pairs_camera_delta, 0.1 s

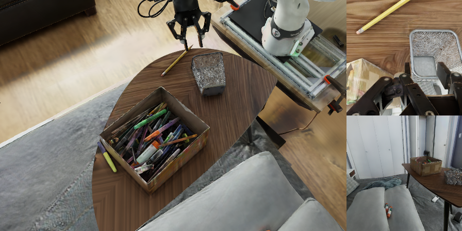R 64 -220 1210, 20 89 42, 96 -26 9, 44. Camera 1075, 1 -46 -89

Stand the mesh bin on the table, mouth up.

position x=-12 y=-1 z=+4 rotation rx=-1.8 ry=-1.6 rz=-2.6 grip=+1
